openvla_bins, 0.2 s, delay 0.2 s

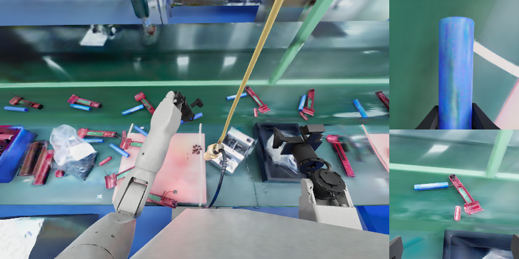R 355 1 513, 5 -71 70, 99 -5 -11, 89. L -24 -66 800, 31 33 89, 42 79 -44, 26. Base. Head 0 62. Camera 748, 0 -46 -89

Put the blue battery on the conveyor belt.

128 128 128 128 128 128 253 151 102 149 130 133 137 59 128 128 128 128 128
